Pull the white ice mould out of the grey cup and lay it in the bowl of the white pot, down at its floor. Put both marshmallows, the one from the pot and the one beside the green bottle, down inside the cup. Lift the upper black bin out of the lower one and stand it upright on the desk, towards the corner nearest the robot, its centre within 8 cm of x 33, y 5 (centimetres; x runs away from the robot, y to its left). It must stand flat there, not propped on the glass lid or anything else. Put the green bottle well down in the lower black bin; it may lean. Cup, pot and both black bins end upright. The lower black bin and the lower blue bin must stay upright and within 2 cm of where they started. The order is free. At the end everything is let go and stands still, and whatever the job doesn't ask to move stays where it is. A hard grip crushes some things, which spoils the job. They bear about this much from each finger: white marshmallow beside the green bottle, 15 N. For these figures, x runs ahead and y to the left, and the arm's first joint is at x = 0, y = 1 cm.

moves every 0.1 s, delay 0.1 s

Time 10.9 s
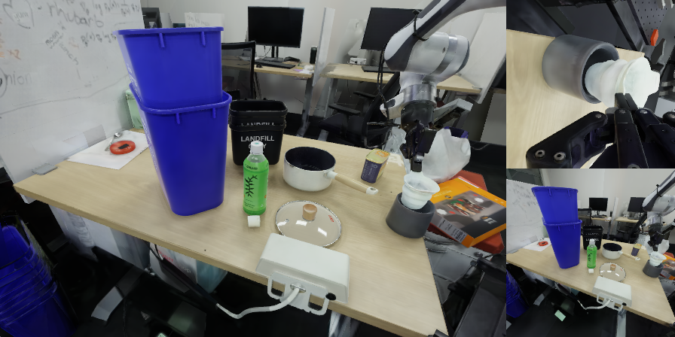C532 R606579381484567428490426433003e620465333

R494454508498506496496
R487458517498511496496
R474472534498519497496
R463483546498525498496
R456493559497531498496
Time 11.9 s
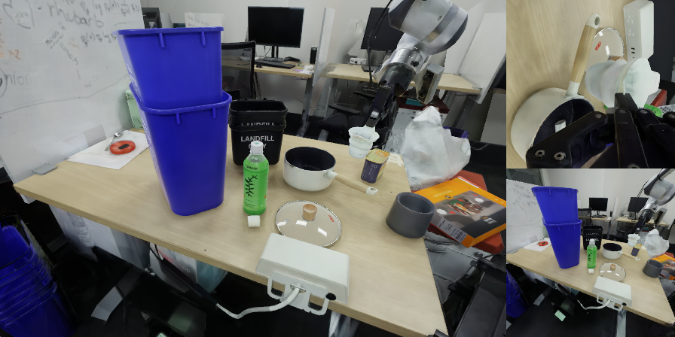C532 R578564415447568449454427450003e621471339

R462508556496526499496
R469510548496522499496
R481516533497515499496
R489521521497510499496
R495517513497506500496
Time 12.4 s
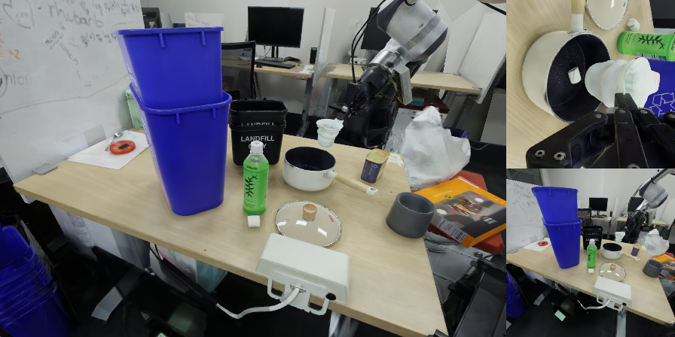C532 R567568429437568463443427463003e619477343

R498511509497504500496
R499505508497503500496
R499501507497503500496
R499500506497503500496
R499501505497503500496
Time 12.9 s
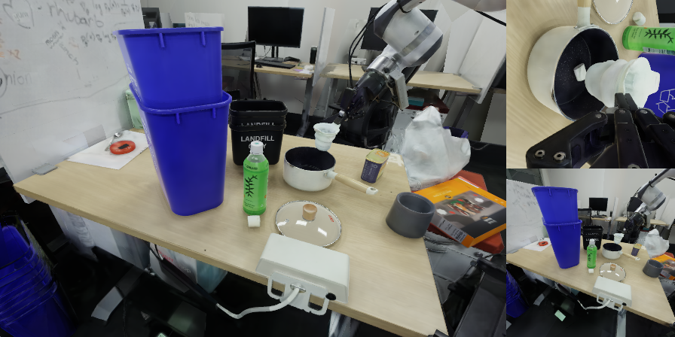C532 R566570431436567463442426465003e619479345

R500502504498502500496
R500503503
R500502501
hold
hold
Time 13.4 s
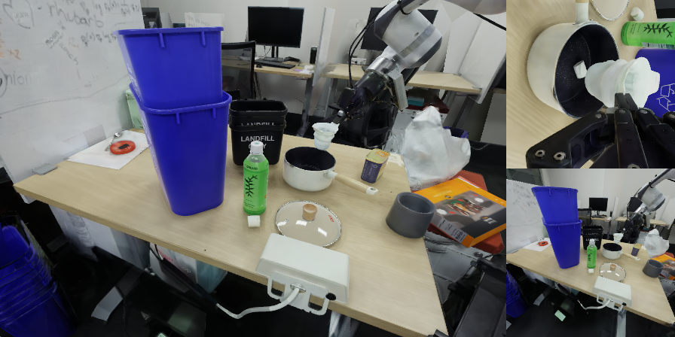C532 R566571432435567464442425468003e620480346

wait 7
R501503499
R501507499
R500514500
R500521501
R500530503
R499537505
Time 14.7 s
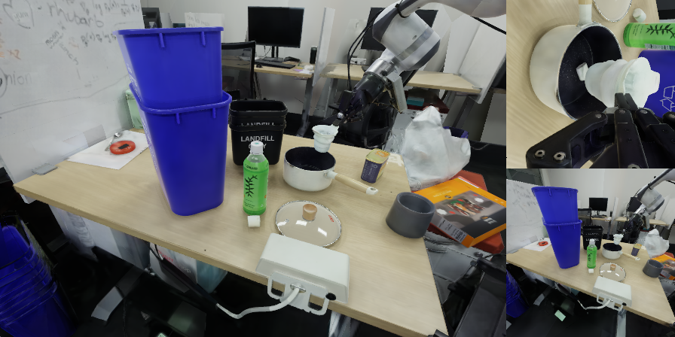C532 R567575431436567463441426469003e619482347

R499540506
R498541508
R498537509502499502496
R498532510502500503496
R498525510502500503496
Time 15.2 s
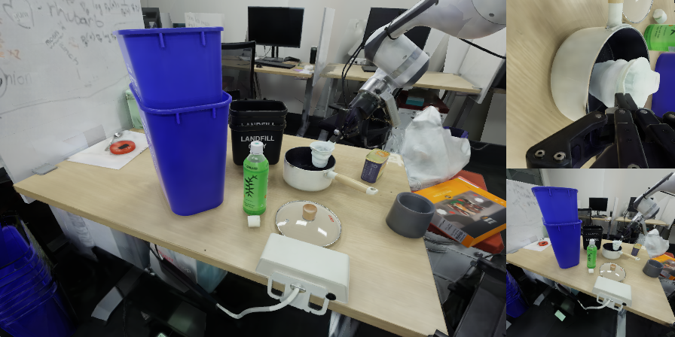C532 R567590431438568462439427469003e618489350

R498519510503500504496
R497511510503500504514
R497505509503500504509
R497501508503500504508
R497501507502500503500
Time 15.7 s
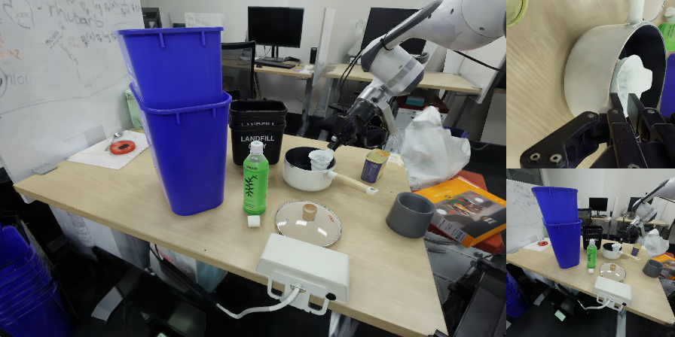C532 R567593432437568462440427468012e618492352

R497502506502500503500
R498502505502500503500
R498503504502500503500
R499503503
R500502502
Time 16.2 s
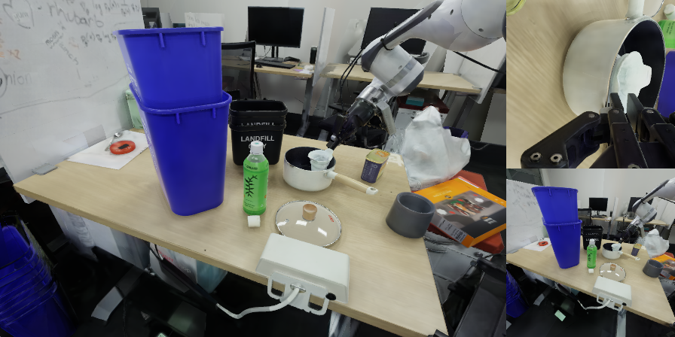C532 R566594433436567463442426467013e619493352

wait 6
R502497500
R505494502
R509489504
R513484505
R513479504502496497500
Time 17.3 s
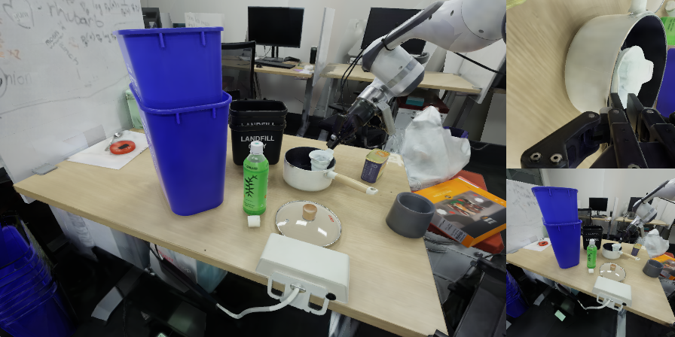C532 R567593436435567465442426466013e619493352

R512475500504492495500
R508471495508486492500
R504469491512481490500
R493476485516475487500
R483484480519472484500
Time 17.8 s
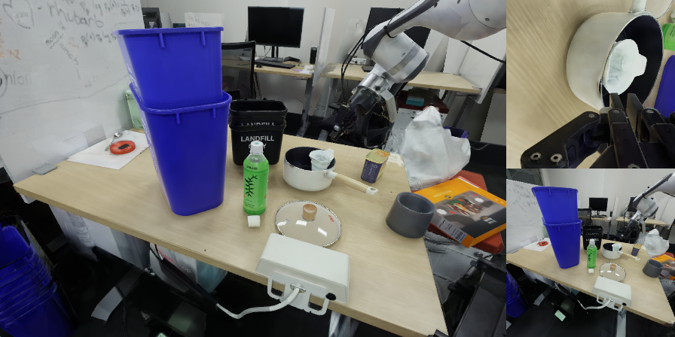C532 R567584437447577464445437445013e616489349

R472495477522469482533
R467503474524468481533
R466507471525467481529
R469507470525467482520
R475505471523469483511
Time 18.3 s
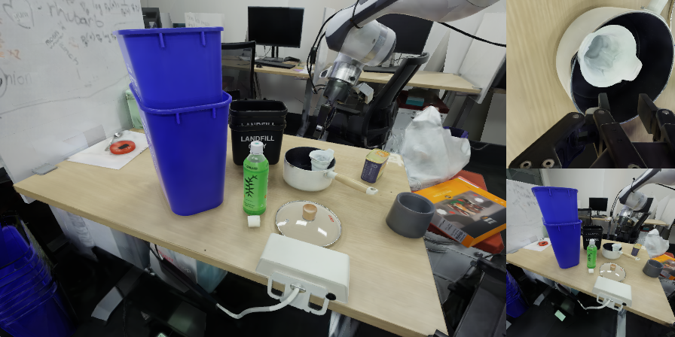C532 R550585432475594475462467414044e604484340

R480503472522471484500
R488501476519475486500
R493499478516478488500
R499498482512483490500
R503497486510486492500
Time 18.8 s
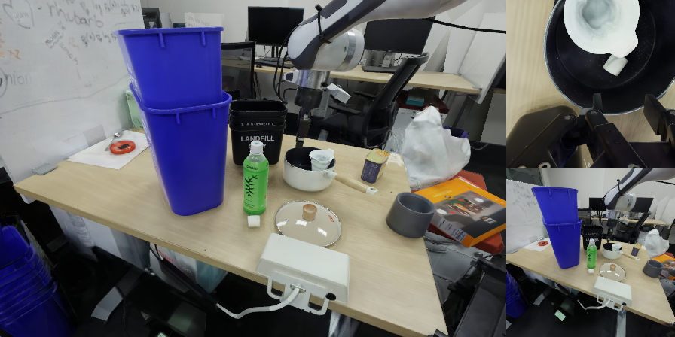C532 R537588425495600495489494401046e593479330

R509496490506491494500
R513495492504495496500
R516494494502497497500
R516493494501498497500
R515493493501498497500
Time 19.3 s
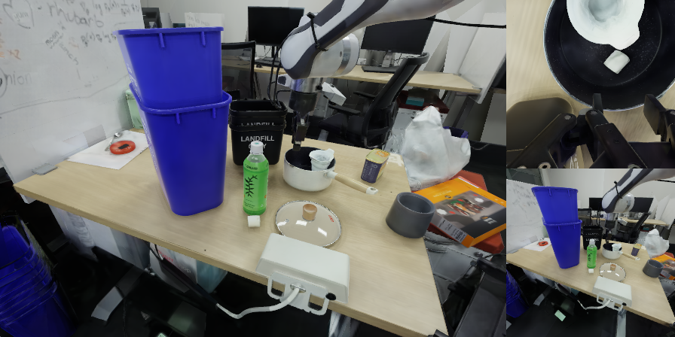C532 R537589424498600500496499400046e591477326

R513494493501499497500
R511495492
R508498493
R505500495
R502502498
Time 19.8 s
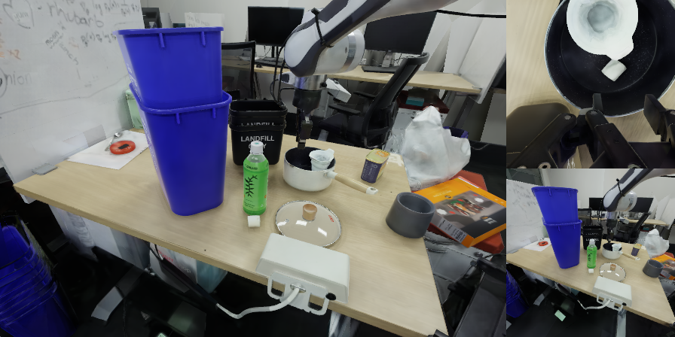C532 R540587422501600500497500400046e592475324

R501502500
R500502502
R499501502
R498501502
R498501502
R498501502
R498501502
R498501502
R498501502
R498501502
R497504502500499498500
R496507502499499496500
R495515501499499493500
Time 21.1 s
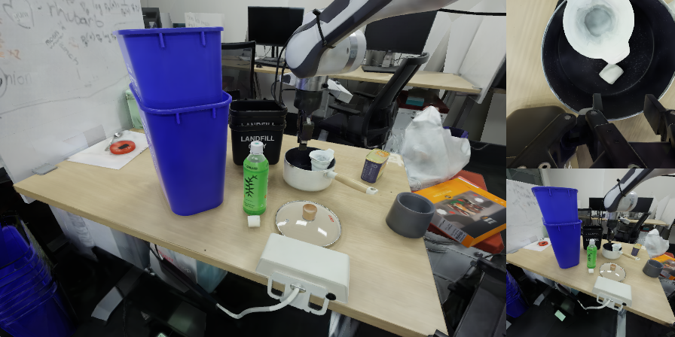C532 R540587422502600501497501400046e591476324

R494523500499499491500
R496531500499500491500
R498536501499500493500
R502537502499501495500
R503537504499501497500
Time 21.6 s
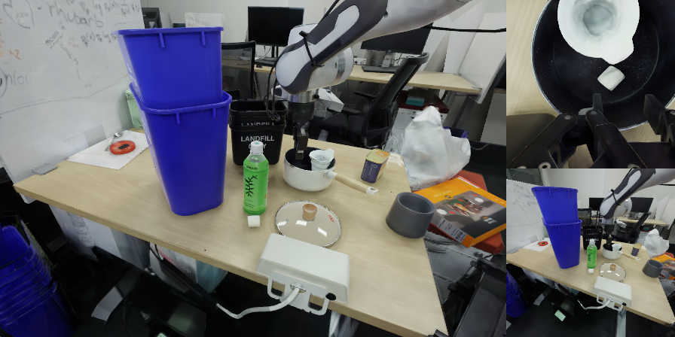C532 R539599421510599500500500400046e587482326

R503536505
R502535505
R501532505
R499529504
R497524504499502502500
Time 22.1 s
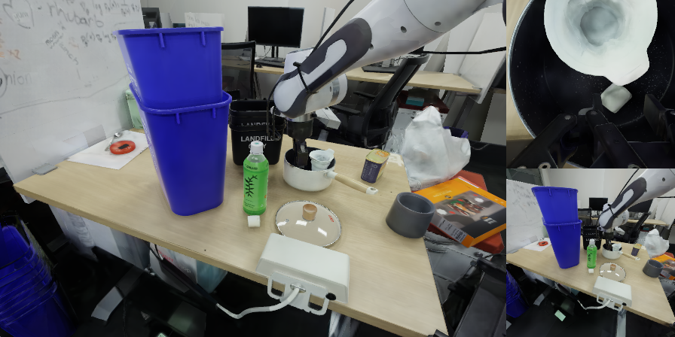C532 R542609421513599501501501400046e585487327

R497520504499502502500
R497518501499502502500
R498518499498502502500
R498517498497503502500
R499517497497503501500
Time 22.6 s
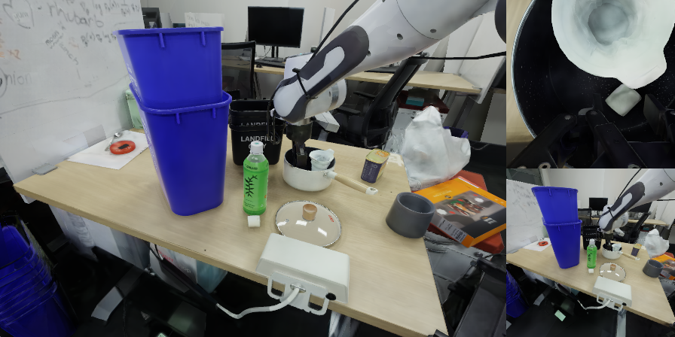C532 R541610423512599503501502400046e585489328

R499517497497503501500
R499517497497502501500
R499517497497502501500
R500517497497502501500
R501517497497502501500
R501517497497502500500
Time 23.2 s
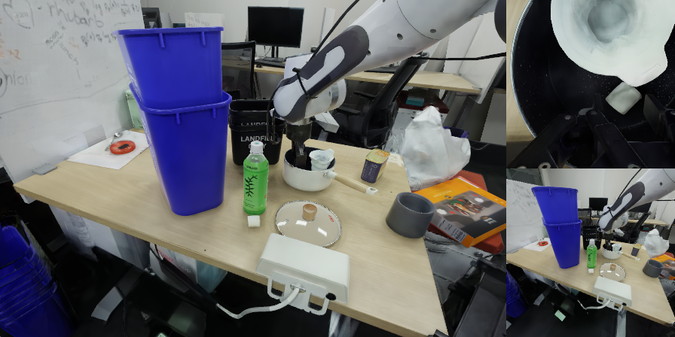C532 R540610423511599502500502400046e585489329

R501516497497502500500
R501516497497502500500
R501516497497502500500
R501516496497502500500
R501507498498499501500
R500498500499497503500
R500498499498494505500
R501498498498491508500
R502497496497489510500
R503496492496488512500
R504495490495489512500
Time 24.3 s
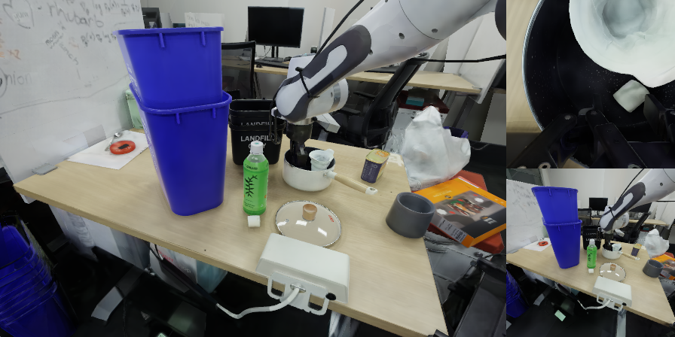C532 R540611425504600503510502401046e587488331

R503494490496490511500
R502494490497492510500
R500494490497493508500
R500497490498495506500
R499501491498497505500
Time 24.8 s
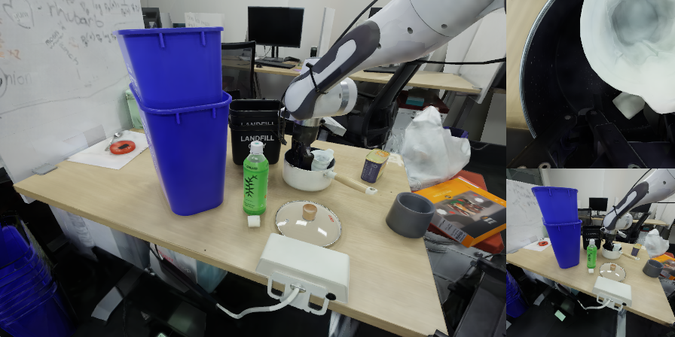C532 R541613424496600499519500402046e591487334

R499502492499498504500
R500503493499498503500
R500501495499499503500
R500499496499499503500
R499498497500499503500
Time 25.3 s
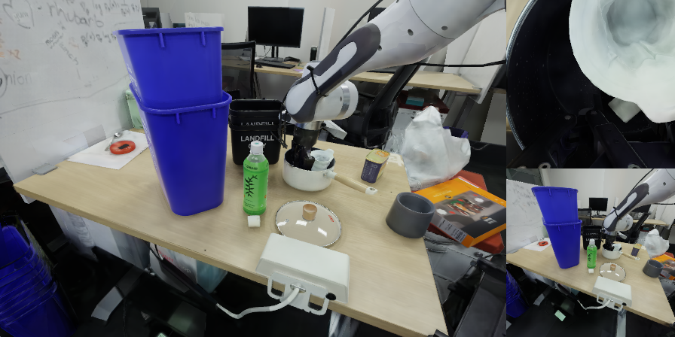C532 R541615422495600498519499402046e592487334

R499497498500499503500
R499497497500499503500
R499497497499499503500
R500496497
R501496498
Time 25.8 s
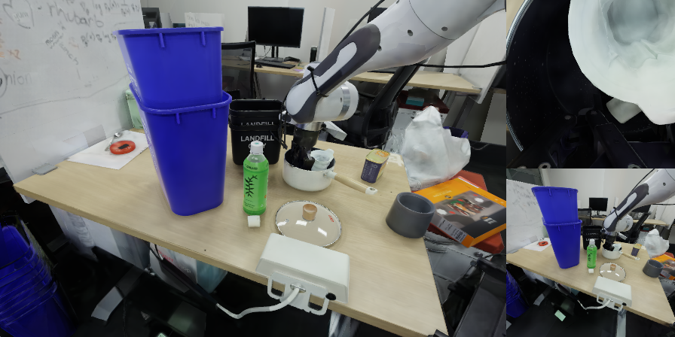C532 R540615422493600498520500402046e592487334

R501495498
R501495497
R500496497
R500497497
hold
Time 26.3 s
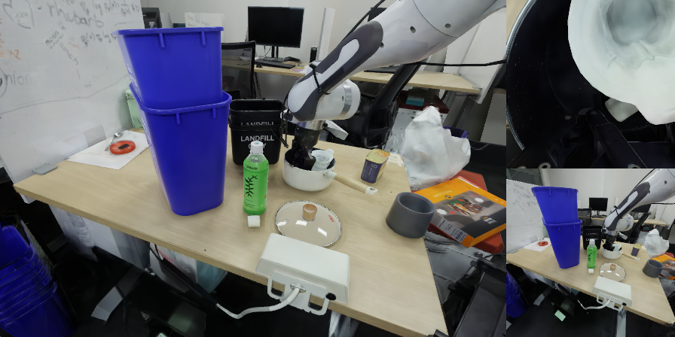C532 R540614422492600498520500402046e593486334

hold
hold
hold
hold
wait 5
R500501501501500500474
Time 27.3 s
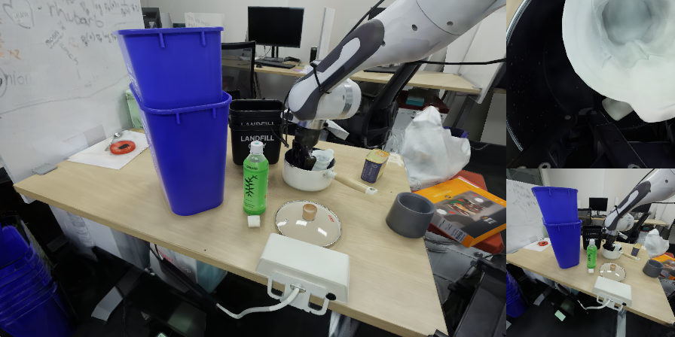C532 R541614421492600498520499402046e593485334

R500501501501500500474
R500501501500500500478
R500501500500500499488
R500501500500500499494
R500501500500500499494
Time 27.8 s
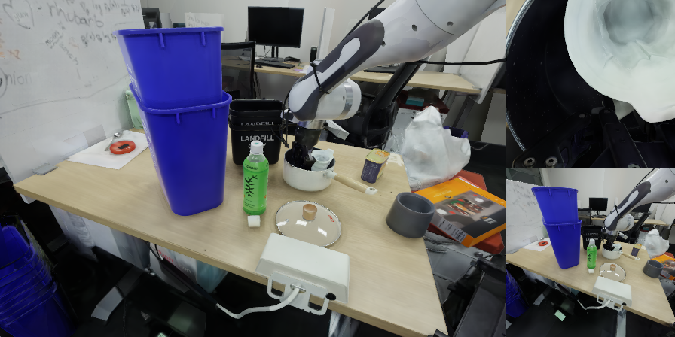C532 R540614422492600498521500402026e593485334

R500501500500500499494
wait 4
R501498501
R501495501
R500489501
R499483501
R497474501
R497466500
R497460500
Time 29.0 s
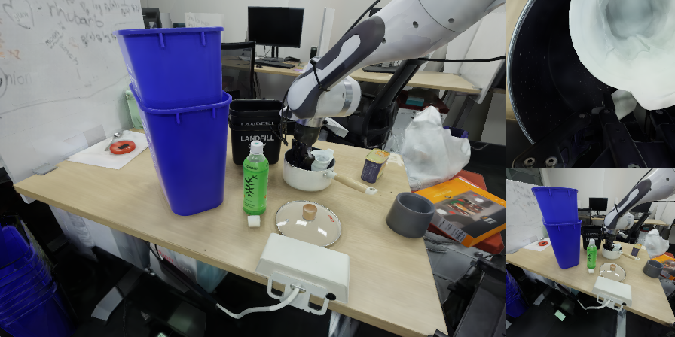C532 R539609422492600499521501402026e593483332

R498457499
R500452499
R501447498
R504443496
R506441493499503499490
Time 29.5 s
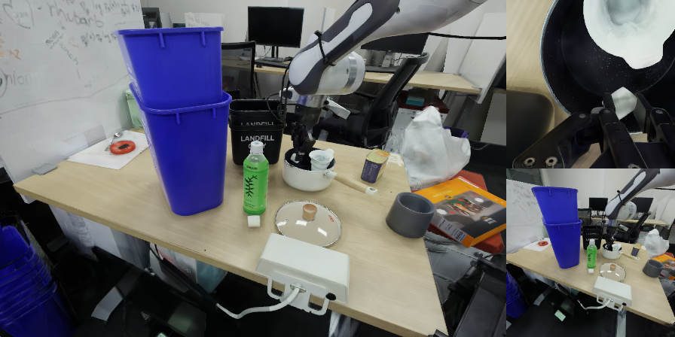C532 R538594423492600499522501402026e596476329

R519451483499507499490
R531463473499510498490
R550479457498515497490
R562490446498519497490
R572496438499522498490
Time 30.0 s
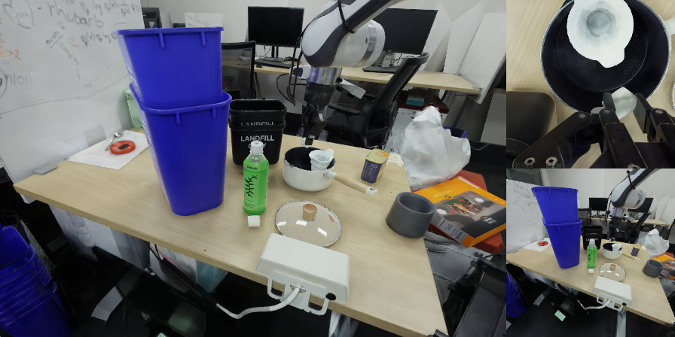C532 R548582417494600498509499400026e602465321

R577497431500523498490
R580496427500524498490
R580495425501525499490
R578494424501525499490
R576494425501525500490
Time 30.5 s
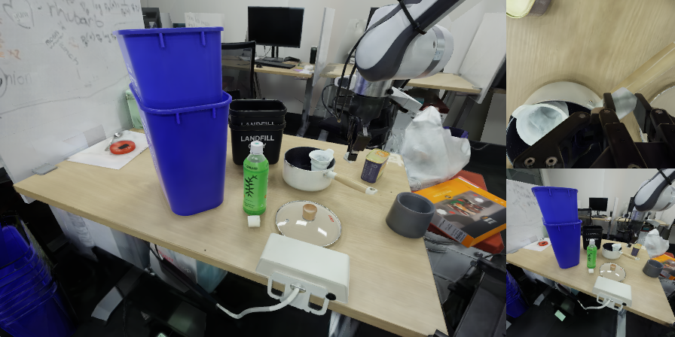C532 R580585394500600499475499403026e618450307

R568494429501523500490
R562495434501521501490
R549497445502518502490
R540500455502515502490
R526506470502511502490
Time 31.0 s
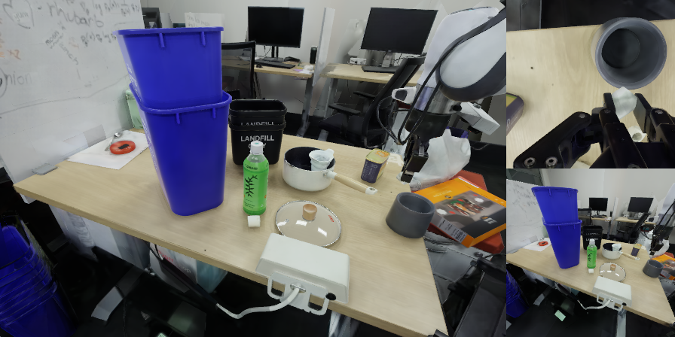C532 R602586374502600498453499412026e634443296

R515511482502507502490
R507509492502504502490
R503505498502502501490
R501502501
R501500503
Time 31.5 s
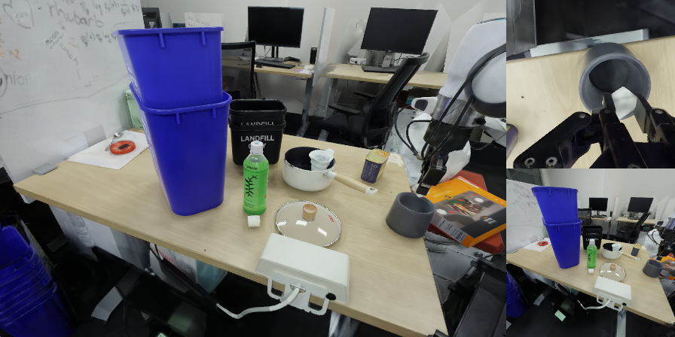C532 R605589370501600498450499413026e638442294

R501500503
R501500503
R501500502
hold
hold
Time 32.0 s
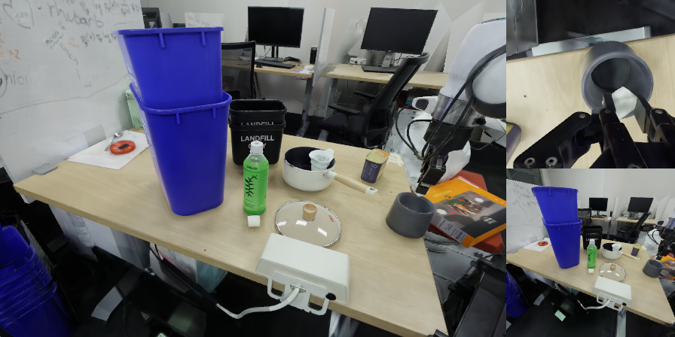C532 R605589371500600499449499414026e638442294

hold
hold
hold
hold
hold
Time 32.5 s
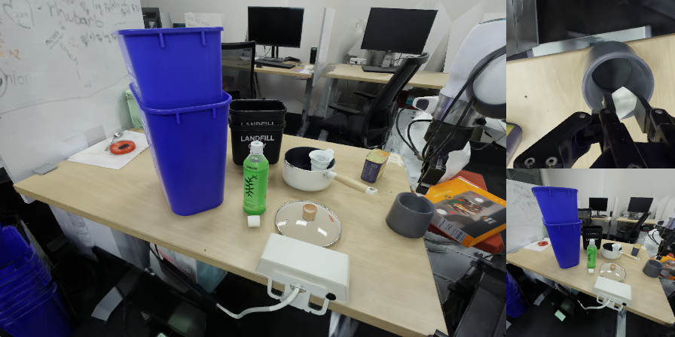C532 R605589370500600500449500414026e638442294

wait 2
R501503500
R501506500
R500511500
R500515500
R500521500
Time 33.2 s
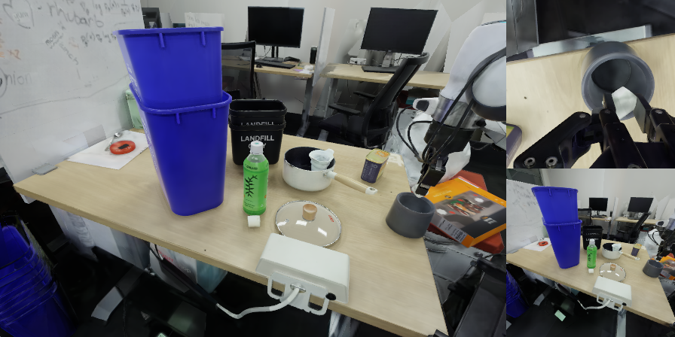C532 R605590370500600500448500415025e636442295

R500526500
R501530501
R501532501
R501529502500497499490
R500526502500497499490
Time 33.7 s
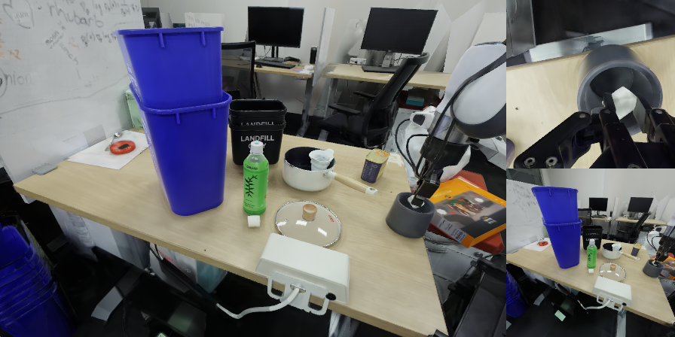C532 R605599369499600500447499415025e629444301

R501521504500497499490
R501516505500497499490
R501510507500497499514
R500505508500497499513
R499502509500498500512
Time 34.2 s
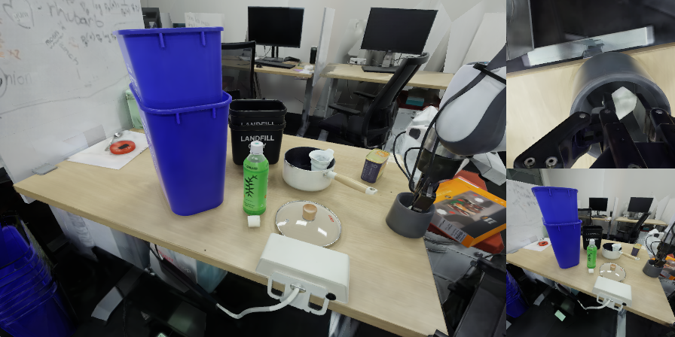C532 R606605368500600499447500415034e623447305

R499501508
R499500507
R499501507
R499501506
R499501504
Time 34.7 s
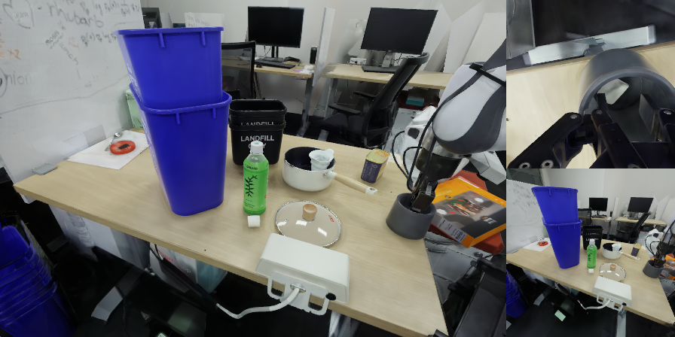C532 R605605370500600500448500414038e622447306

hold
hold
hold
R500499498
R500499498
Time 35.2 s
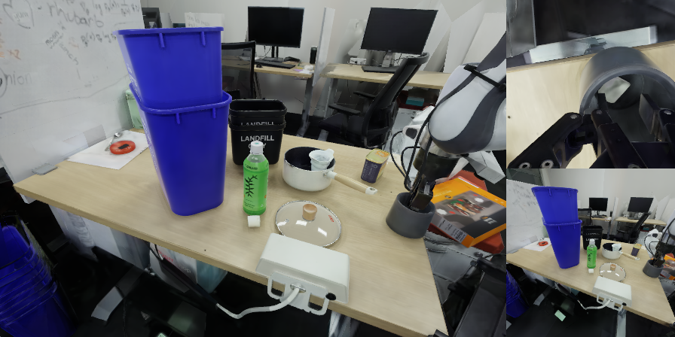C532 R605606371500600500449500414038e621448306

R500499498
hold
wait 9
R500496499
R499493499
R499487499
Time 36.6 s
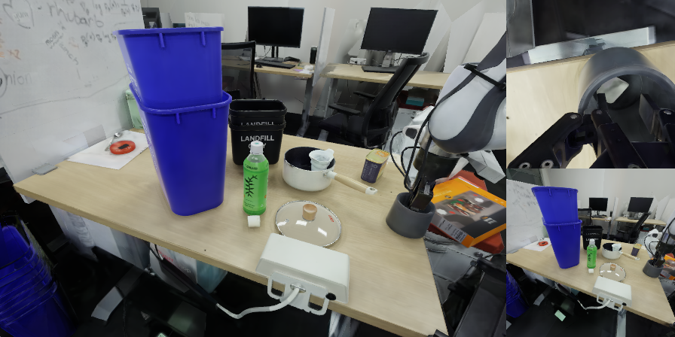C532 R605605370500600499449499414038e623447305

R500483499
R500477498
R499473497
R497464495
R497457494
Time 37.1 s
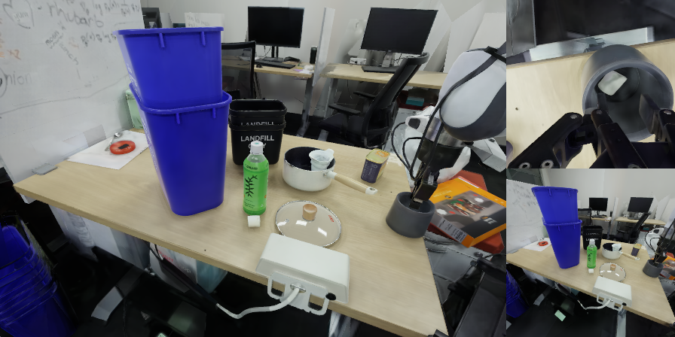C532 R606596372501600499450499414038e631444299

R490450500502504501500
R482445508503507502500
R467451525505513504500
R455458540506518504500
R444468551507521504500
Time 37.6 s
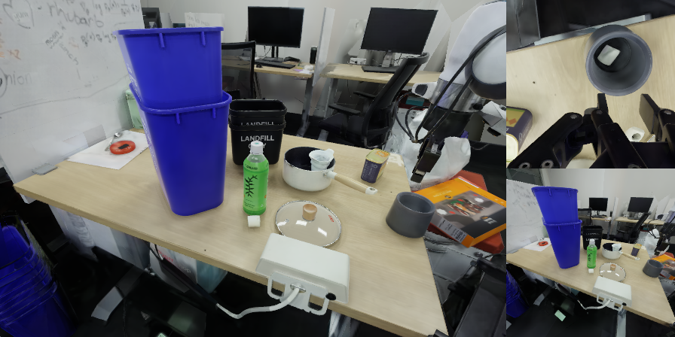C532 R599578378495600504441500419038e639442292

R435476558507524504500
R431482563506525504500
R430486567506526503500
R430489570506527503500
R429489571507527503500
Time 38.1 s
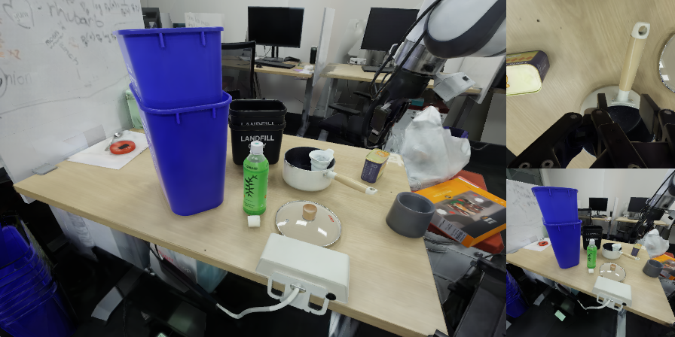C532 R576565399488598515419500441038e630444297

R429489572507527504500
R428488572507527504500
R428488572507527504500
R427488572507527504500
R429492570507525504500
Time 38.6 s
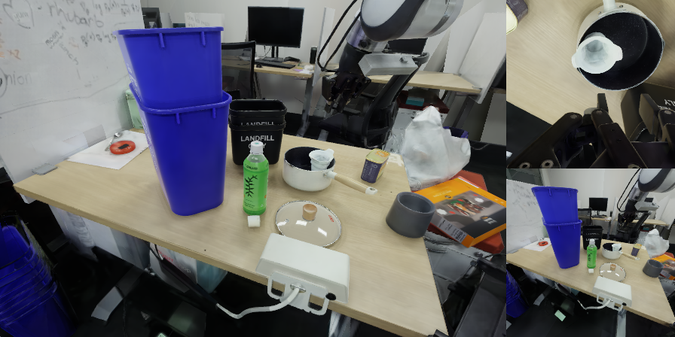C532 R553555423487595528405496470038e614451308

R432497569507522503500
R441508563505516501500
R449516557504512500500
R459522547503507499500
R468523540502505498500
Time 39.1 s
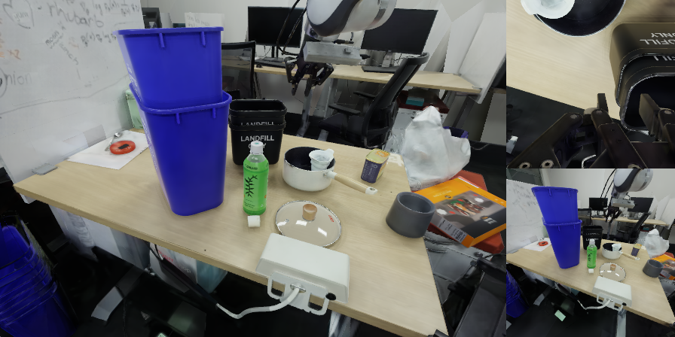C532 R534552442489593535401492488038e600463318

R478519528501503498500
R484514519
R488510511
R489508506
R490508504
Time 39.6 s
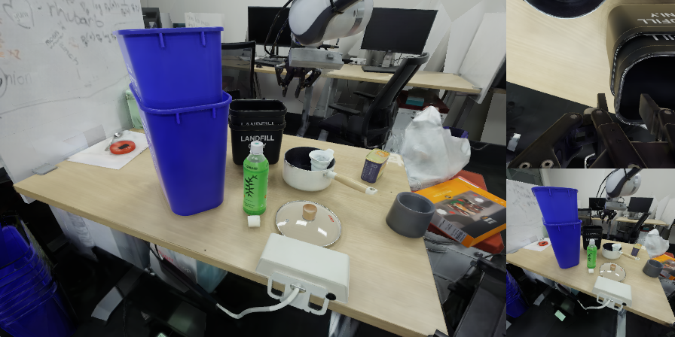C532 R531555448490593536401494489038e595471323

R491509503
R492509503
R494507502
R496504501
hold
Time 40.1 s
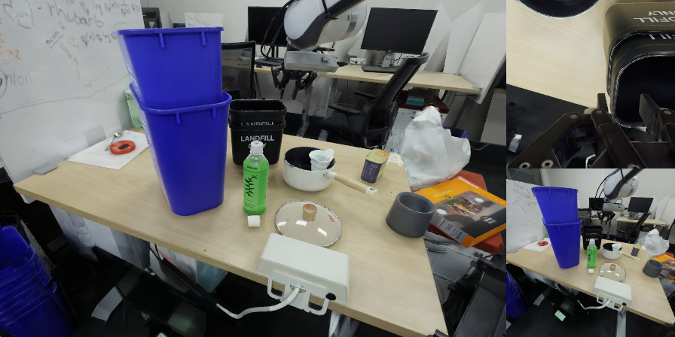C532 R529558449491593536401494491038e593473324

R500498499
R501497499
R502498498
R502499498
R502499498
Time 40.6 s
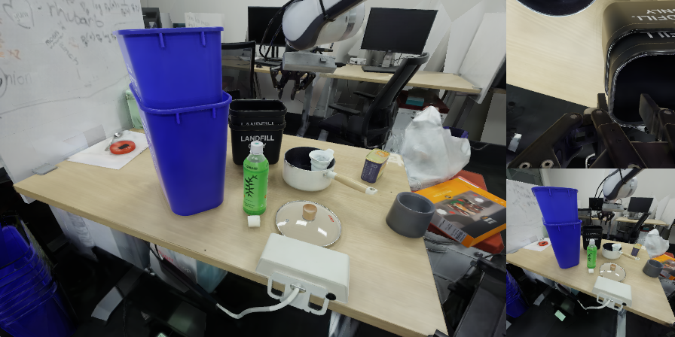C532 R529558450491593536401494491038e593475325

R502499498
R502499498
R502499498
R502499498
R503503502
R503507505500498500500
R503517511
R502526516500497500500
R499533518501496500500
R495535521501496501500
R491530521502497501500
R489525520502497502500
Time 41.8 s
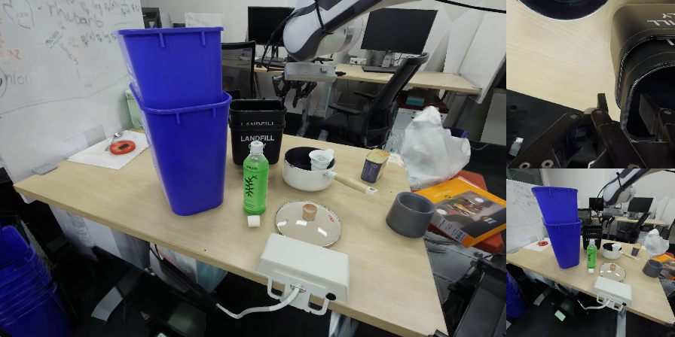C532 R531567452493594535401496491038e593478328

R489516517502497502500
R490509514502497503500
R491504512502497503500
R492503511502497503500
R492503510502497502500
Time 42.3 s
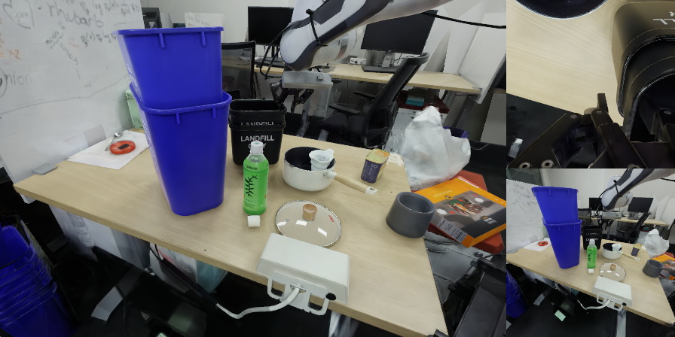C532 R530570454493593535401496490038e591482330

R493504510502497502500
R494504509502498502500
R496504506
R498502504
hold
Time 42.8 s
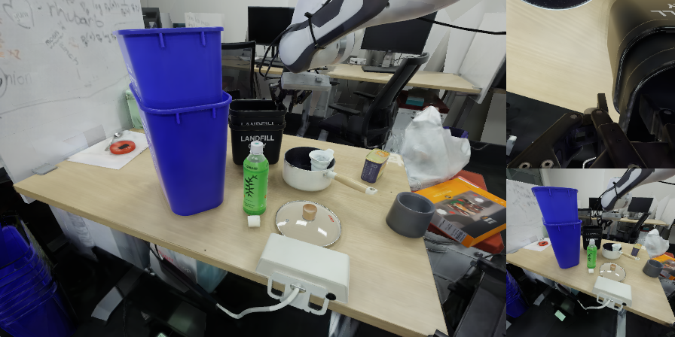C532 R528571456490593536401494488038e591483331

hold
R500498499
R500499498
R501500498
R501500498
R501500498
R501500498
R501500498
R501500498
R501500498499500500462
